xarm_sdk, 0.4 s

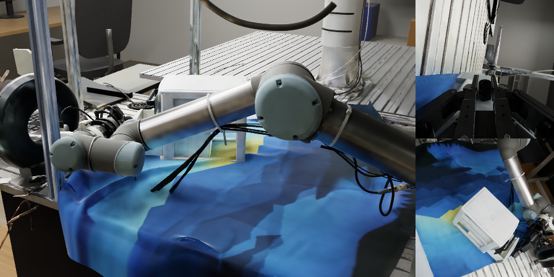R 875 62 73, 33 -93 -18, 16 -13 98, 21. Camera 33 1107 564, 44 -82 -37, -88 -48 1
arm.set_servo_cartesian([875.3, 61.6, 73.4, 100.1, 6.0, 20.7])
arm.set_gripper_position(207)

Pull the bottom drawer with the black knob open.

arm.set_servo_cartesian([874.6, 61.3, 72.5, 100.0, 6.0, 20.7])
arm.set_gripper_position(413)
